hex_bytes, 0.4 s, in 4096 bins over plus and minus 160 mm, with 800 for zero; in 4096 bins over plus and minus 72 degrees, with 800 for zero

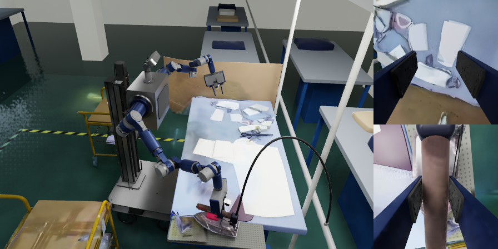R 173 1170 918, 14 99 -5, -34 0 -94, 30. L 256 1064 2001, 30 95 -3, -95 30 7, 53. Base. Head 6 52. Camera 1284, 0 56 83, 100 0 0

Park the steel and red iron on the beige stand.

8769028278338046BAFFF80080080080080080062A800800800800800
